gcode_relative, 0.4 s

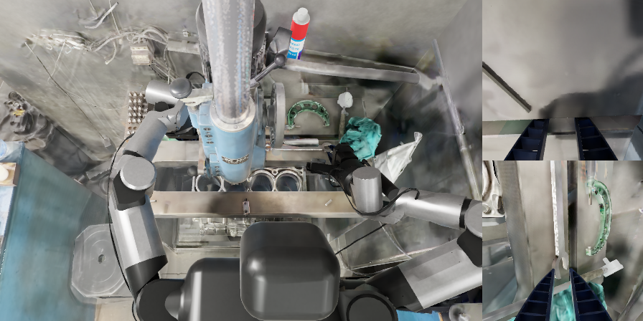R 457 -255 33, 71 11 -70, 70 -1 71, 19. L 516 227 -17, 0 -2 -100, 0 -100 2, 30. Camera 27 48 1048, 36 -1 -93, 0 -100 0

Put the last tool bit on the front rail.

T1 G91 G1 X0.7 Y-0.2 Z1.2 A0.2 B-0.3 C-0.1 S21.0
T2 G91 G1 X-0.4 Y0.2 Z0.2 A0.0 B0.1 C0.1 S17.1
